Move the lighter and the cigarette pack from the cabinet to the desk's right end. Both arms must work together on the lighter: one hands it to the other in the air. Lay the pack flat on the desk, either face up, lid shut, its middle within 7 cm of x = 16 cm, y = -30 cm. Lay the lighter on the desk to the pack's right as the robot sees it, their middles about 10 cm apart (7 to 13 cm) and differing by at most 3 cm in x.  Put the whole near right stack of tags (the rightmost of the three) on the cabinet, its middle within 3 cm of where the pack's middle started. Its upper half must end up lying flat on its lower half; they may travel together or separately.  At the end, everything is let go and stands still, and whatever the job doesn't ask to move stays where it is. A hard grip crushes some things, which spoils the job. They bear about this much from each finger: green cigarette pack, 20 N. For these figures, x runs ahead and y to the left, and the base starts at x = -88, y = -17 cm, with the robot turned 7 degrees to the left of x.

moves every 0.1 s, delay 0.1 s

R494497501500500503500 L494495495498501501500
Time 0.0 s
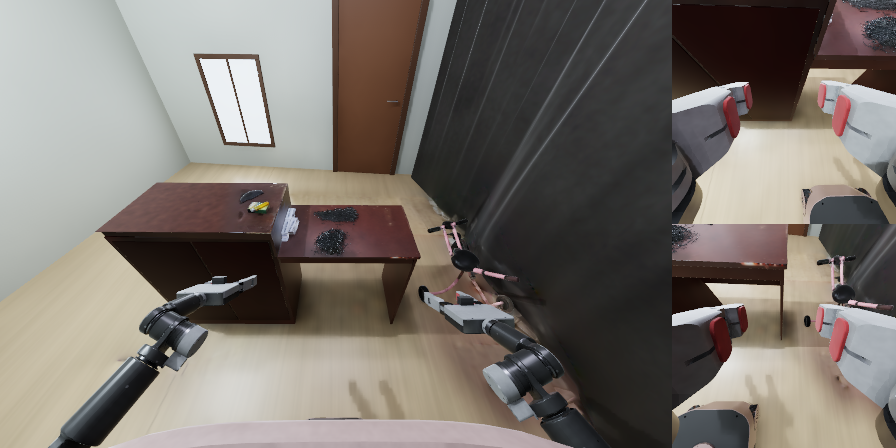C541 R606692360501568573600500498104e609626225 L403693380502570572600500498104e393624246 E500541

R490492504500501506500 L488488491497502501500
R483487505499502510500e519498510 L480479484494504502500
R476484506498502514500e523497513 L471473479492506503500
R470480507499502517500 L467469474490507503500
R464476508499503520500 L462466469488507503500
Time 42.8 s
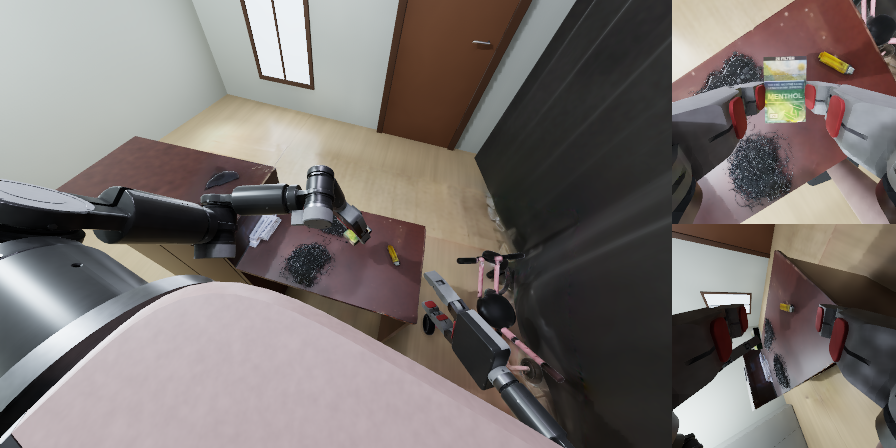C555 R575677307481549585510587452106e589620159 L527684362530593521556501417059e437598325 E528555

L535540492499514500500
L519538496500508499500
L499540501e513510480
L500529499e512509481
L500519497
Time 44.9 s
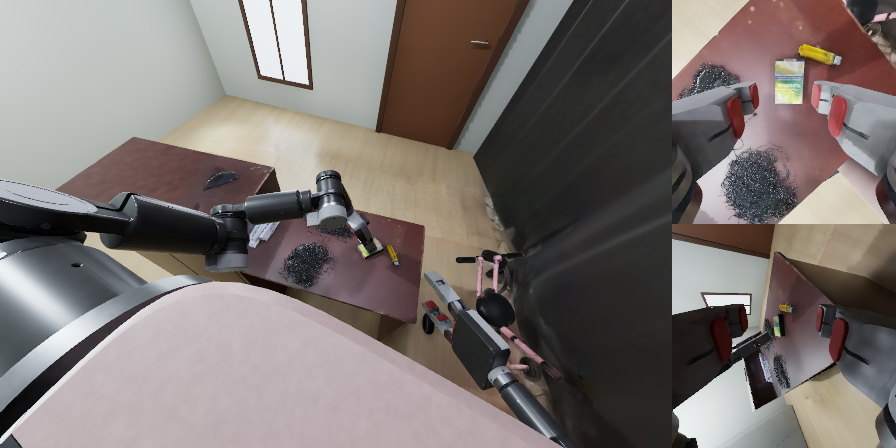C555 R575677307481549585510587452106e589620159 L522686361529594516552499415087e438602320 E528555

L438500516495485504520
L437502517495485504506
L435503518495485504500
L437502518495485504500
L435503518495485504500
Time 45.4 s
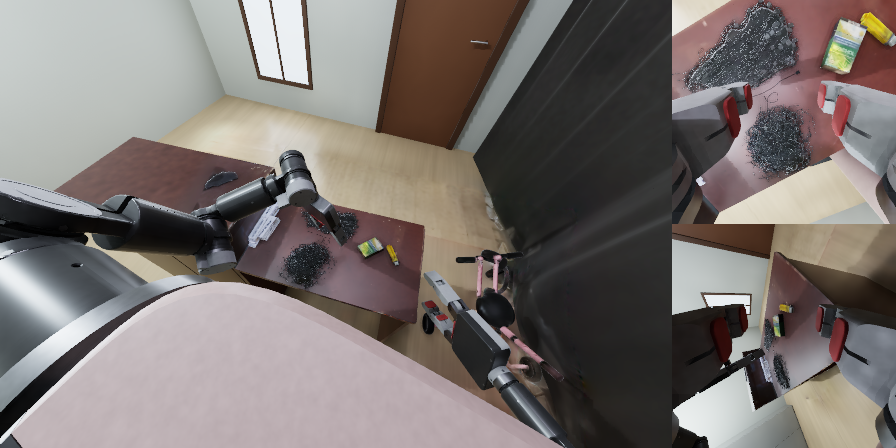C555 R575677307481549585510587452106e589620159 L489687369518597513574496433106e424605322 E528555

L437502518495485504500
L437502518494484504500
L437502517494484504500
L435502518495485504500
L438502518495485504500
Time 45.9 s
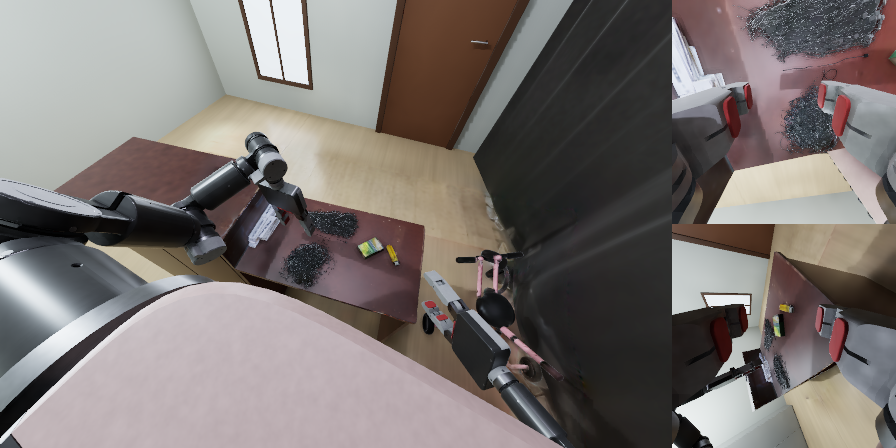C555 R575677307481549585510587452106e589620159 L454688377508600506590496457106e412602325 E528555

L438501518495485505500
L447501515496488504500
L457500512497490502500
L469500508498492502500
L480500506499495502500
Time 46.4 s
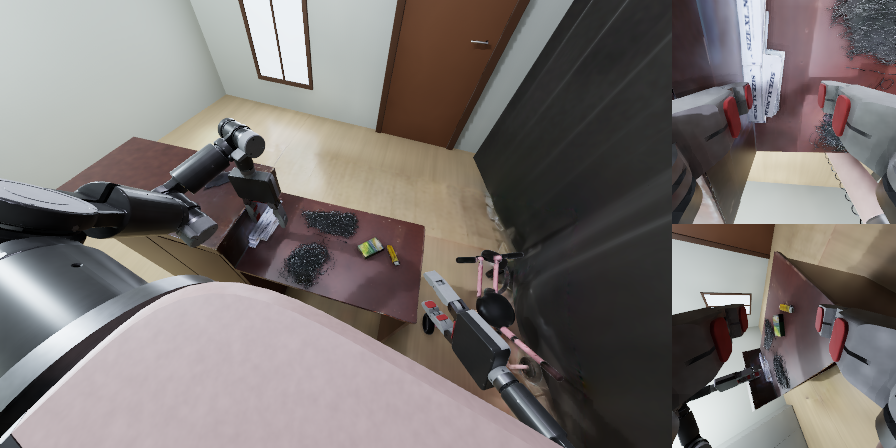C555 R575677307481549585510587452106e589620159 L430689384502600500597498477102e405596330 E528555

L491500503
L500500500500500500505
L500500500500500500500
L502499501
L503499499
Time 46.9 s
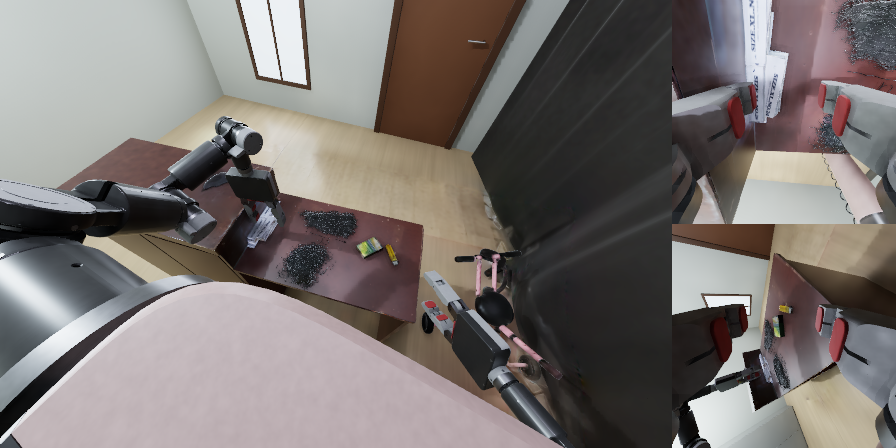C555 R575677307481549585510587452106e589620159 L429689384501600499598499480104e404595330 E528555

hold
hold
hold
hold
L502501499500505500500
L506501498500511500500
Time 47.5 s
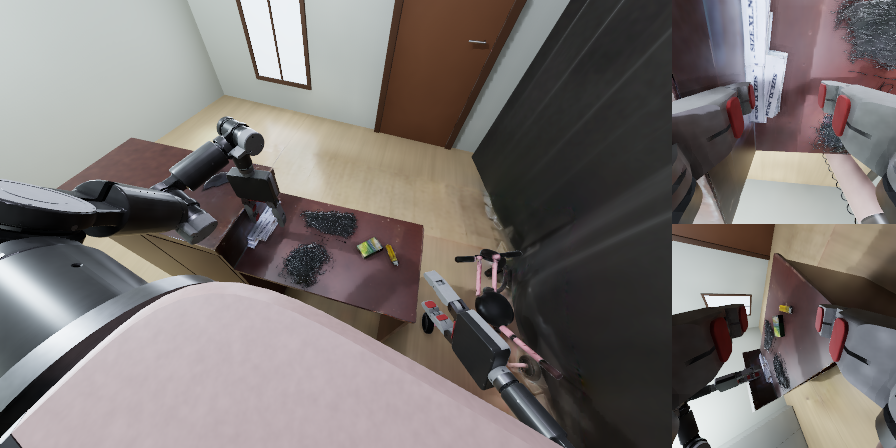C555 R575677307481549585510587452106e589620159 L429689384501600499597499476106e405595331 E528555

L511502498500520500500
L516503498500526500500
L510504501500531500500
L504504505500534500500
L500503507500534500500
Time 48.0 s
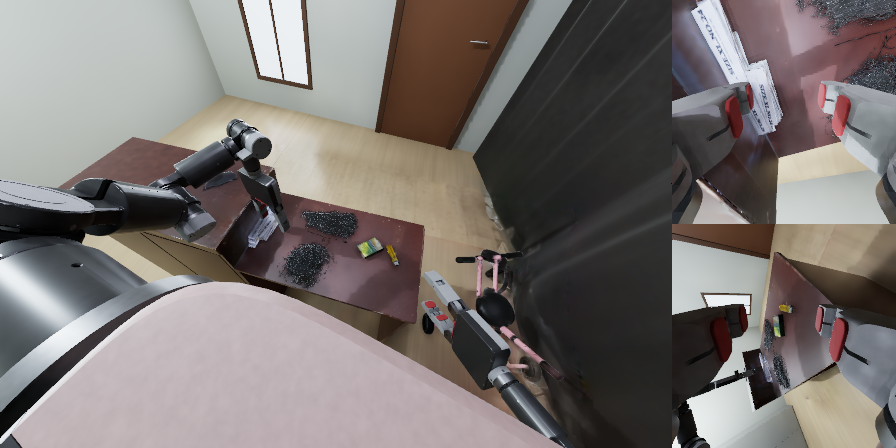C555 R575677307481549585510587452106e589620159 L435691384500600499572499431106e406592333 E528555

L498504508500535500500
L497504508500535501500
L498503508500535500500
L499503507501530500500
L498503506501525500500
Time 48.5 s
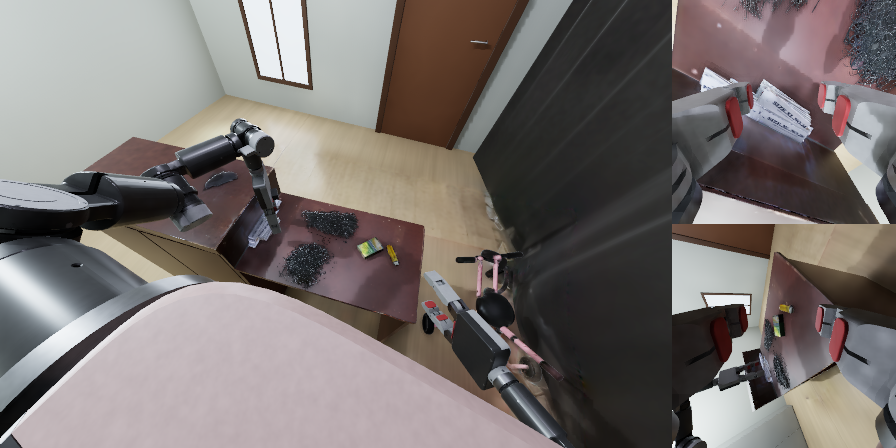C555 R575677307481549585510587452106e589620159 L434693389500600499515500401106e406587337 E528555

L498502504500518500500
L498501503500511500500
L500501501500506500500
hold
hold
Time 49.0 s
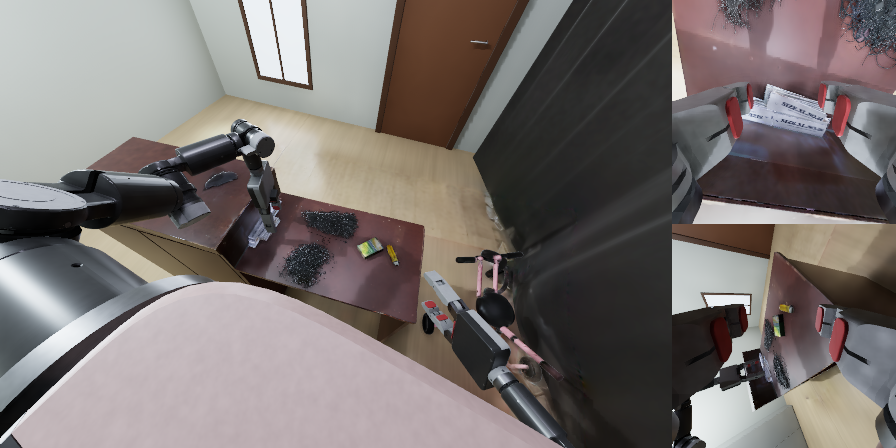C555 R575677307481549585510587452106e589620159 L433694390500600500495500400106e407585337 E528555

hold
L503507500
L506513501
L504515500499501500500
L502516500e514498501
L501515500
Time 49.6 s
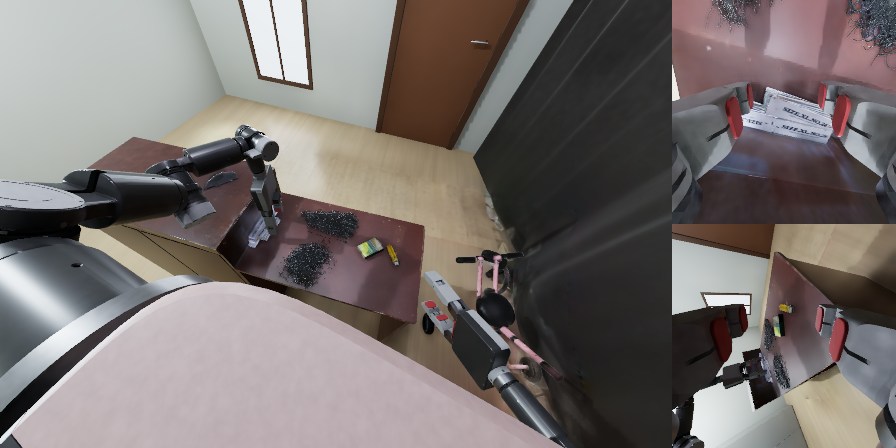C555 R575677307481549585510587452106e589620159 L435700391500600499495499400106e410586338 E528555

L501515499
L500513497
L498510495
L496506492
L497502490
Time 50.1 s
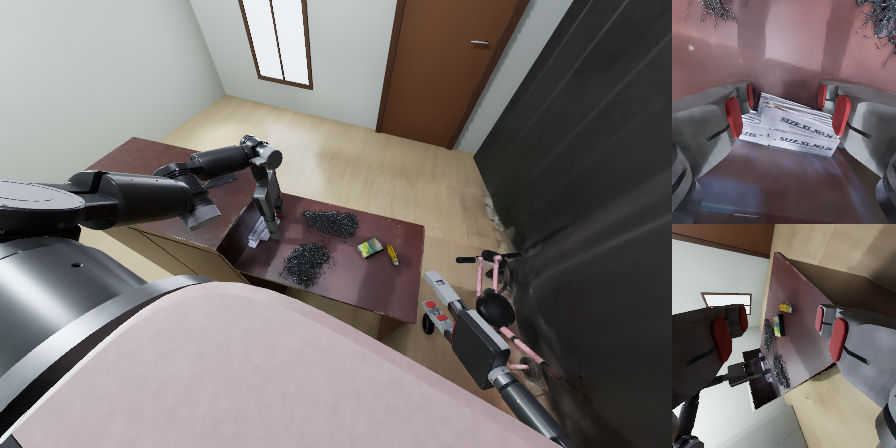C555 R575677307481549585510587452106e589620159 L435706389500600499494499400106e412588337 E528555

L500500492500503500500
L501500492500505500500
L502500492500505500500
L501501492500505500500
L501501493500506500500
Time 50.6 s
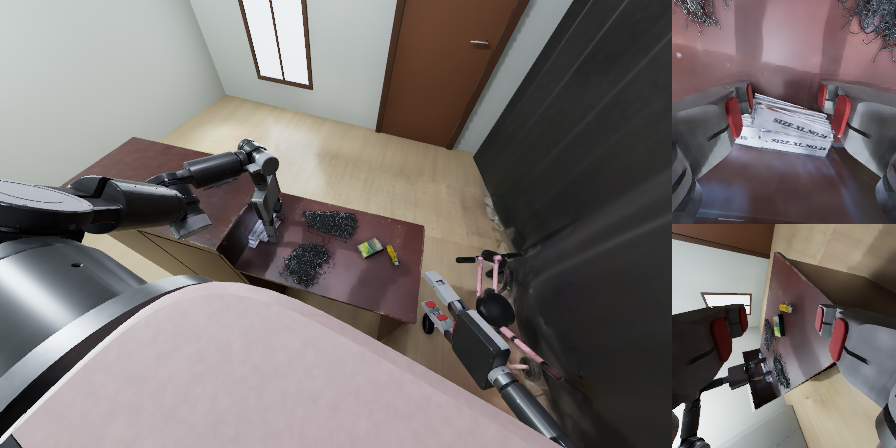C555 R575677307481549585510587452106e589620159 L435706384500600499487499401106e406591334 E528555

L501500493500506500500
L501500492500505500500
L501501492500505500500
L501500492500505500500
L501500493500505501500
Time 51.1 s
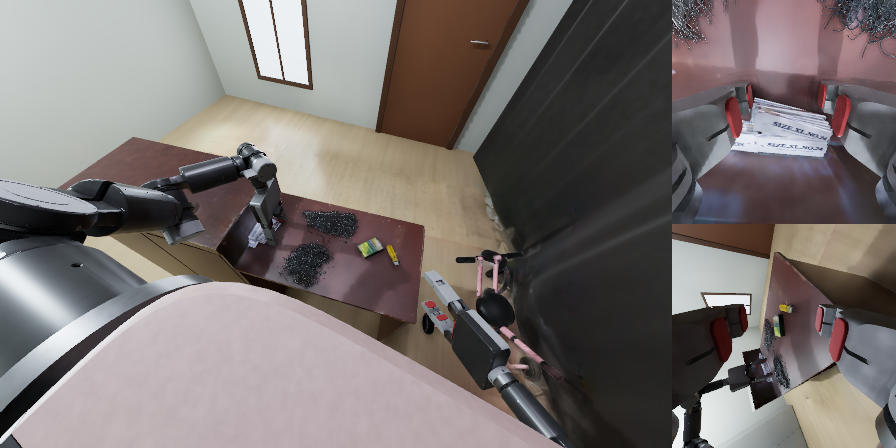C555 R575677307481549585510587452106e589620159 L436706380501600499477500403106e403593332 E528555

L500501493500505501500
L501500493500505500500
L500500496499503500500
hold
hold
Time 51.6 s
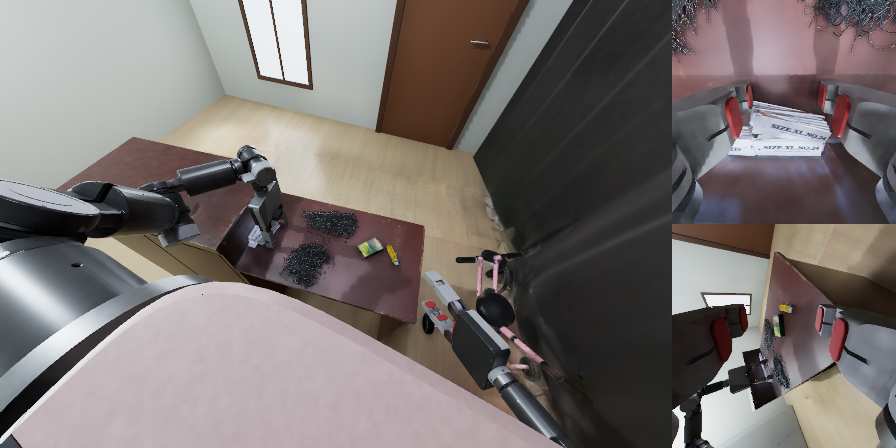C555 R575677307481549585510587452106e589620159 L435706378499600499471499404106e401594332 E528555

hold
hold
L502500503501499499500
L505500508
L501500507500497500500
L497500505500496500500
